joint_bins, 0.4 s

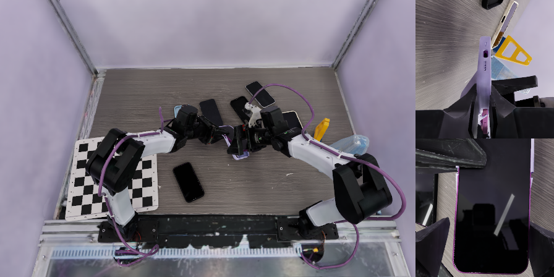R joints 25 83 46 -10 -26 13, 277 -84 92, 36 66 -66, 47 -74 -48, 89. L joints -33 105 54 15 22 -89, 335 -34 96, 42 -73 -54, 47 -33 82, 11. Camera -162 16 953, 48 1 -87, -1 -100 -2

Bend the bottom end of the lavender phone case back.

127 126 130 125 128 127 254 128 128 128 128 128 128 0
